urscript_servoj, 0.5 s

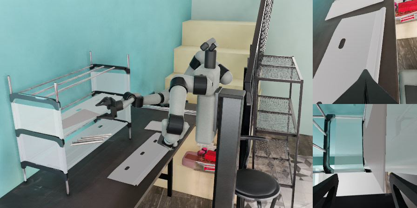R joints -29 -4 -56 -85 114 -6 10, 503 283 330, 57 82 -7, -2 -7 -100, 67. L joints -2 70 -66 -125 -17 -6 -2, 215 11 78, 31 -81 -49, -92 -13 -36, 0. Camera -382 1612 943, 36 -87 -34, -92 -38 0
servoj([-0.5061, -0.0696, -0.9714, -1.4819, 1.9958, -0.1107, 0.1794]) # right
rq_move(65) # right
servoj([-0.0393, 1.2148, -1.1528, -2.1862, -0.2913, -0.0967, -0.0317]) # left
rq_move(255) # left

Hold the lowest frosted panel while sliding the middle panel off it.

servoj([-0.4433, 0.0965, -0.9987, -1.7412, 2.0297, -0.1362, 0.2162]) # right
rq_move(48) # right
